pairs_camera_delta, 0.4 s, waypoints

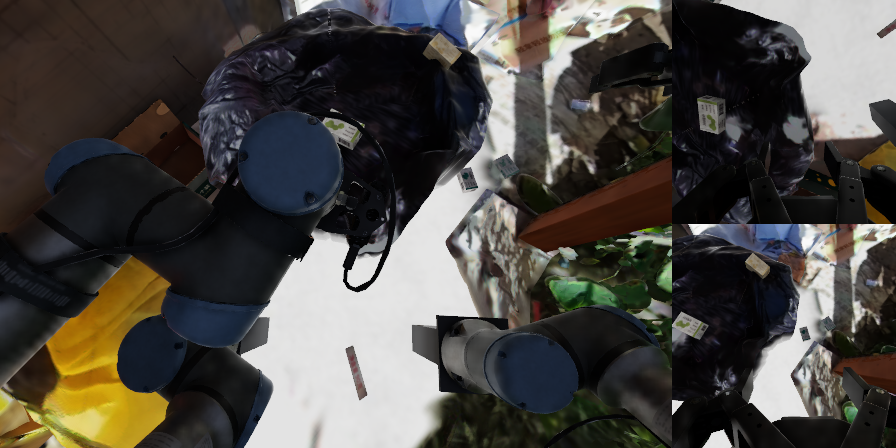R 381 -179 396, 4 -19 98, 100 5 -3, 88. L -35 -35 529, 0 3 100, -37 93 -3, 56. Camera 1183, -2 -28 -96

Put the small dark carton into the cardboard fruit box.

L: position x=+100 y=+17 z=+104 rotation rx=-4.5 ry=+4.7 rz=+9.6 grip=-1
